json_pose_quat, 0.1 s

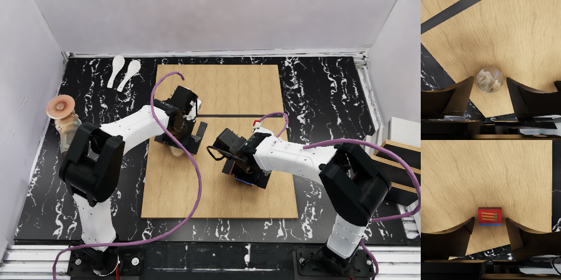R 245 -81 29, 39 -17 -90, -39 -92 0, 77. L 341 121 37, 33 -11 -94, -34 -94 0, 83. Camera -185 28 953, 51 0 -86, 0 -100 0
{"right": {"position": [0.245, -0.081, 0.029], "rotation": [0.045, 0.956, -0.194, 0.215], "gripper": 0.077}, "left": {"position": [0.341, 0.121, 0.037], "rotation": [0.028, 0.969, -0.168, 0.177], "gripper": 0.083}}

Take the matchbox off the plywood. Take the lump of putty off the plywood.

{"right": {"position": [0.244, -0.079, 0.028], "rotation": [0.040, 0.959, -0.191, 0.207], "gripper": 0.076}, "left": {"position": [0.338, 0.122, 0.036], "rotation": [0.027, 0.970, -0.171, 0.169], "gripper": 0.082}}
